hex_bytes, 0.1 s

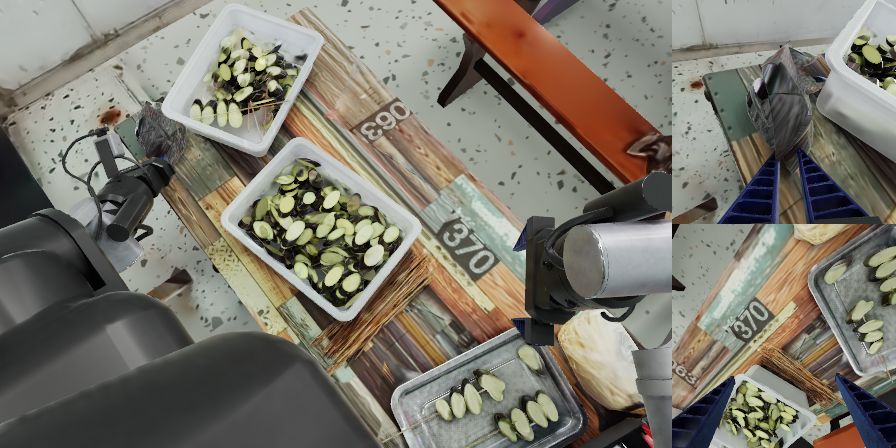R 268 687 156, 3 99 14, -10 15 -98, 102. L -371 893 472, 1 55 83, 93 -31 19, 20. Camera 930, 0 94 34, 100 0 0

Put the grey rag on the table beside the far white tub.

8008008008008008000078037FB802800800800D09
